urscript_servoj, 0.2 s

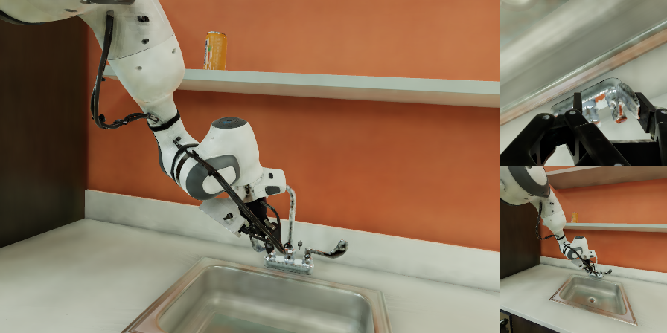R joints 0 35 -13 -113 32 175 -10, 697 -191 91, 46 -14 -88, 50 86 12, 50. Camera -79 -378 402, 95 28 -15, 30 -95 7
servoj([0.0067, 0.6093, -0.2243, -1.9657, 0.5609, 3.0490, -0.1670])
rq_move(102)

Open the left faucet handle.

servoj([0.0012, 0.6015, -0.2245, -1.9711, 0.5435, 3.0354, -0.1570])
rq_move(103)
